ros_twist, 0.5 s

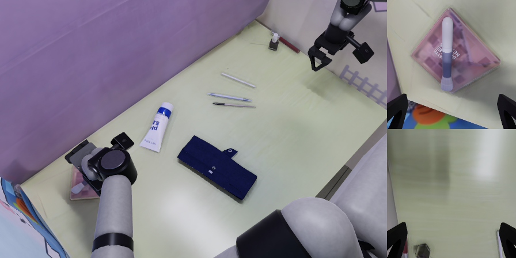R 288 -457 153, 0 0 -100, 0 100 0, 88. L 518 244 99, 33 10 -94, -94 0 -33, 88. Camera 103 303 889, 35 -37 -86, -72 -69 0

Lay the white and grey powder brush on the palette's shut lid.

right_twist: {linear: {x: 0.000, y: 0.000, z: 0.000}, angular: {x: 0.00, y: 0.00, z: 0.00}}
right_gripper: {position: 0.090}
left_twist: {linear: {x: -0.010, y: 0.005, z: 0.033}, angular: {x: 0.00, y: 0.01, z: -0.01}}
left_gripper: {position: 0.090}
